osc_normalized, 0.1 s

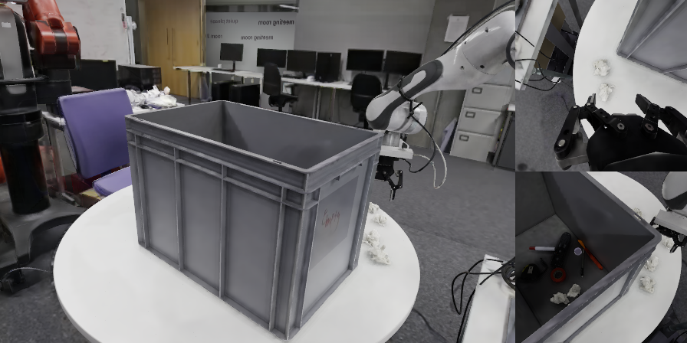R 493 -168 164, -12 30 -95, 93 37 0, 87. Camera 185 886 649, 56 -74 -37, -78 -62 5

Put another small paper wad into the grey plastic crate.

[-0.007, -0.010, -0.060, -0.009, 0.007, -0.027, -1.00]
